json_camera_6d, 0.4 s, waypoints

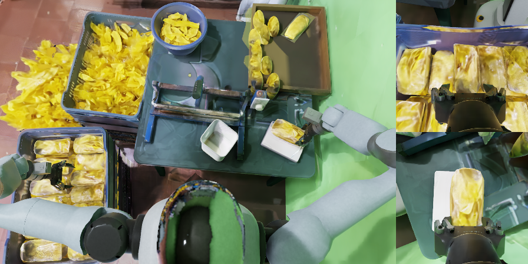R 454 22 1291, -11 24 96, 46 -85 26, 73. L -564 204 1301, 34 25 90, 7 95 -29, 84. Camera 1297, 1 -29 -96
{"right": {"position": [0.454, 0.022, 1.291], "rotation": [-0.881, -0.473, 0.012, 0.459, -0.849, 0.262], "gripper": 0.073}, "left": {"position": [-0.564, 0.204, 1.301], "rotation": [0.936, -0.163, -0.312, 0.069, 0.954, -0.292], "gripper": 0.084}}

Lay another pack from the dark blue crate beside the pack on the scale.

{"right": {"position": [0.458, 0.021, 1.295], "rotation": [-0.881, -0.472, 0.013, 0.459, -0.849, 0.260], "gripper": 0.033}, "left": {"position": [-0.560, 0.206, 1.309], "rotation": [0.938, -0.168, -0.304, 0.075, 0.952, -0.296], "gripper": 0.084}}
